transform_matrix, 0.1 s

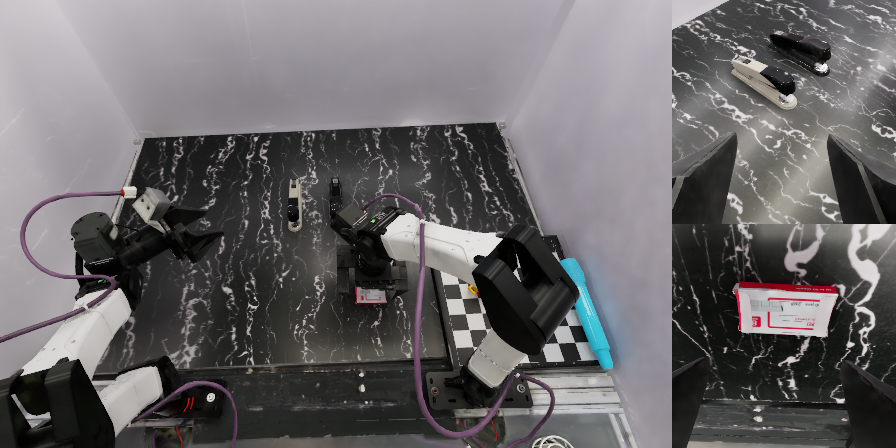R 198 -103 53, 13 2 -99, 0 -100 -2, 90. L 301 225 201, 65 -75 -9, -76 -66 2, 64. Camera -129 -37 835, 55 0 -84, -3 -100 -2
right matrix: 0.991 0.002 0.133 0.198 0.000 -1.000 0.019 -0.103 0.133 -0.019 -0.991 0.053; gripper: 0.090
left matrix: 0.073 -0.755 0.651 0.301 -0.053 -0.655 -0.754 0.225 0.996 0.020 -0.088 0.201; gripper: 0.064

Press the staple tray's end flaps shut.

right matrix: 0.982 -0.025 0.187 0.212 -0.023 -1.000 -0.017 -0.110 0.188 0.013 -0.982 0.062
left matrix: 0.066 -0.753 0.655 0.304 -0.053 -0.658 -0.751 0.226 0.996 0.015 -0.083 0.204; gripper: 0.065
